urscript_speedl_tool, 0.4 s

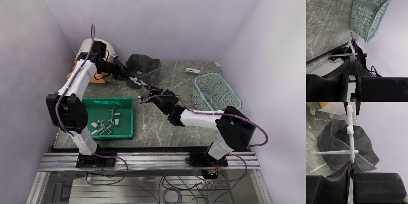R -3 623 471, -65 2 76, 48 -77 43, 6. L -87 582 497, 79 56 24, 46 -81 37, 11. Camera 852, 3 86 51, 100 -4 0

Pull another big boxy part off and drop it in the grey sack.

speedl(in_tool([-0.005, 0.005, 0.002, -0.03, 0.02, 0.10]), a=5) # right
rq_move(255) # right
speedl(in_tool([0.065, -0.002, 0.003, 0.04, 0.05, 0.04]), a=5) # left
rq_move(255) # left
